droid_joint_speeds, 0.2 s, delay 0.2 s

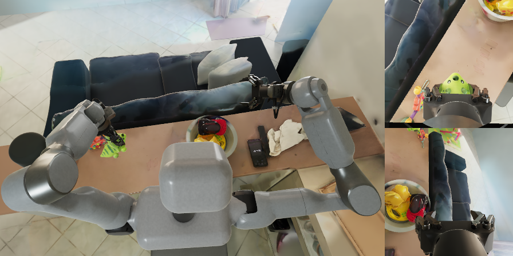R joints 120 18 -119 103 45 -16 -72, 462 -260 424, 53 49 -70, 79 1 61, 89. L joints 65 77 -19 -117 -100 21 45, 361 293 229, 14 -11 -98, -80 -60 -5, 68. Camera -98 -22 1190, 46 -3 -89, -6 -100 0

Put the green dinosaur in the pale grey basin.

[0.00, 0.00, 0.00, 0.00, 0.00, 0.00, 0.00, 0.00, 0.73, 0.05, -0.91, 0.58, -0.18, -0.15, 0.03, 0.70]
